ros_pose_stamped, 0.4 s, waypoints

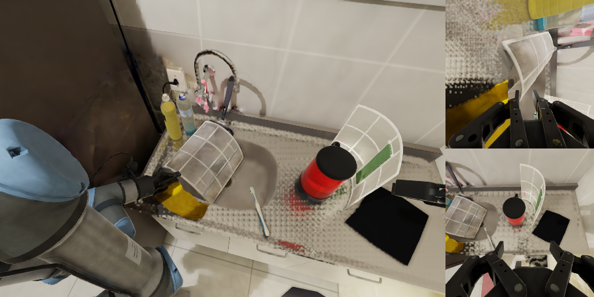R 375 -320 422, 46 0 -89, -1 -100 0, 88. L 447 267 48, 67 -52 -53, 43 -31 85, 28. Camera 152 3 792, 53 13 -84, 24 -97 0
right_pose: {position: {x: 0.3749, y: -0.3200, z: 0.4217}, orientation: {x: -0.972, y: 0.006, z: -0.237, w: 0.000}}
right_gripper: {position: 0.0876}
left_pose: {position: {x: 0.4473, y: 0.2673, z: 0.0482}, orientation: {x: 0.782, y: 0.392, z: 0.207, w: 0.437}}
left_gripper: {position: 0.0280}

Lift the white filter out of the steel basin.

left_pose: {position: {x: 0.4702, y: 0.2498, z: 0.0301}, orientation: {x: 0.783, y: 0.386, z: 0.209, w: 0.440}}
left_gripper: {position: 0.0287}
